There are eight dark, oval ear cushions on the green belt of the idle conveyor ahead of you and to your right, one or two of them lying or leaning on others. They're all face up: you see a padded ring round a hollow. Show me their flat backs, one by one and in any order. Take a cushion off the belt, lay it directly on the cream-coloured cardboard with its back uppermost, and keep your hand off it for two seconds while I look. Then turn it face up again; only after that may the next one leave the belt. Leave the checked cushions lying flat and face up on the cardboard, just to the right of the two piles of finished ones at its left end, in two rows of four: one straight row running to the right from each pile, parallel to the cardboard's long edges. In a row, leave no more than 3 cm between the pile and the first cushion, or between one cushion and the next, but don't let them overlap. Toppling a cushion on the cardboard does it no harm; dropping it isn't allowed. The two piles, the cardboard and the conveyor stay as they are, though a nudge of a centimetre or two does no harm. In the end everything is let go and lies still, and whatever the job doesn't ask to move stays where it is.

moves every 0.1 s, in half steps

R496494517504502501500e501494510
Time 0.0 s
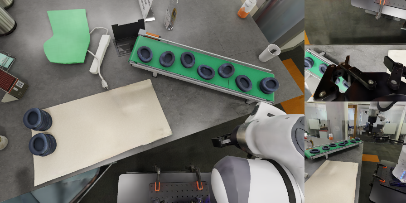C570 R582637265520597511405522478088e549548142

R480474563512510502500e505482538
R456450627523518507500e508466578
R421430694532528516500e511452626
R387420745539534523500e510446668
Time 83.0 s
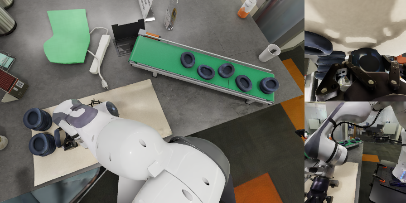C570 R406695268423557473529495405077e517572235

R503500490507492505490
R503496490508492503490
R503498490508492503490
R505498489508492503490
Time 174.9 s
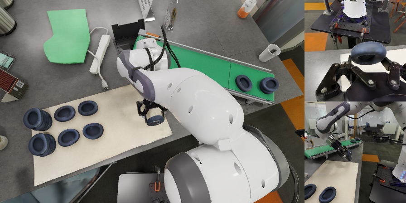C570 R518677284517560422403498477077e538574244

R462538491474476487490
R478534501480482488490
R485554510482486488490
R494568517482490488490
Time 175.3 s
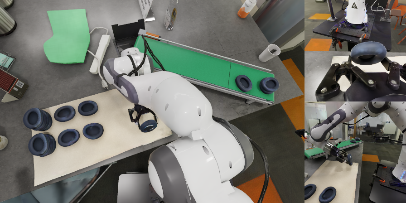C570 R512683279527548416405498468077e532584249

R503574524484494488490
R508578527487496490490
R512558531493498491490
R513534535497500492490
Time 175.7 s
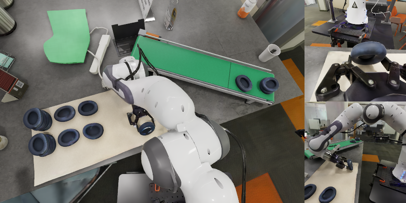C570 R511693278529539413406497467077e529596253

R513512535501500494514
R513504535505500495511
R512504533507498495511
R514504530507498495506
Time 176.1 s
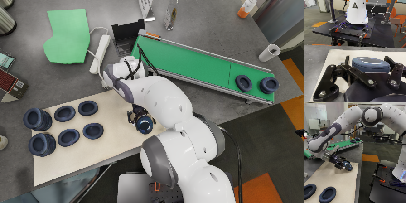C570 R511694280530538413406498467088e528600254

R513502522505498495500
R508502513
R505502505
hold
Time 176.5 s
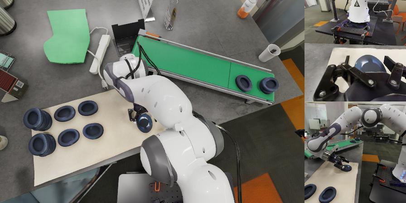C570 R512694282531539414406500466088e528602255

hold
hold
hold
R492488519
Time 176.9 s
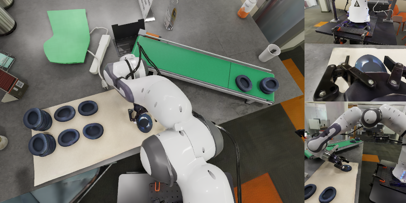C570 R513694282531539413406500466088e528602255

R485478540
R476468564513500504500
R471468574523500509500
R476476560521500507500
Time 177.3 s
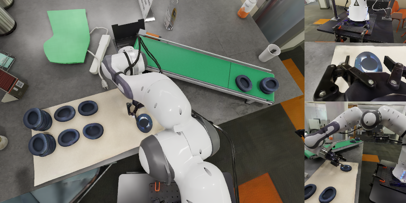C570 R510690290530544416406501467088e527604255

R479474553528500510500
R482474547536498513500
R482470547545498516500
R483462541547498518500
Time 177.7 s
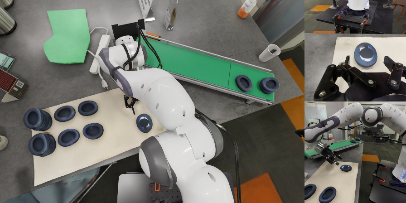C570 R506687299527560424406501467088e528599254

R491460527543498517500
R496466515536498515500
R502478498524498511500
R504490485513498506500
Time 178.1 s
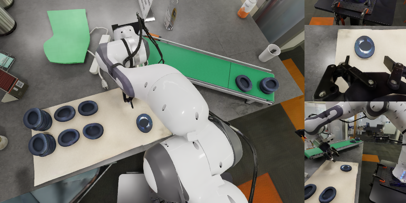C570 R505682305524573435406501467088e530586249

R506500481507498505500
R504506483505500505500
R504506487505500505500
R503502490
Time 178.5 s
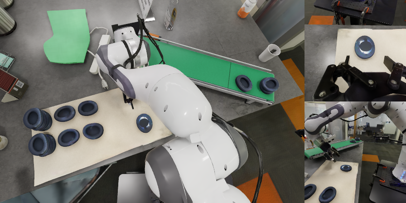C570 R505682304523574437406501467088e530583248

R502498488
R502500484
R502506484
R502510488
